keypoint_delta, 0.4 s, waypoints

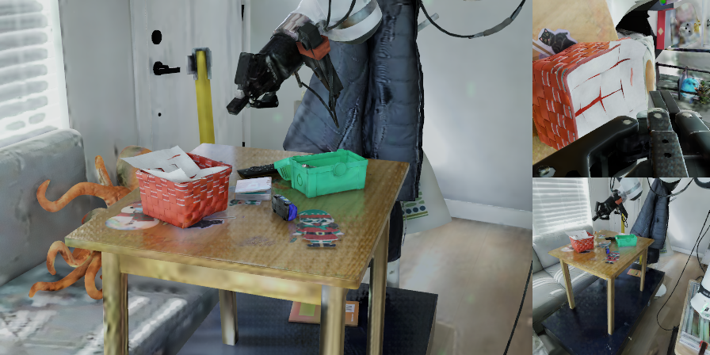R -55 292 1231, -59 54 -60, -39 -84 -37, 3. Camera 486, 0 33 95, 100 0 0

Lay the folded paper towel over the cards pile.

R412605606503520503494434462
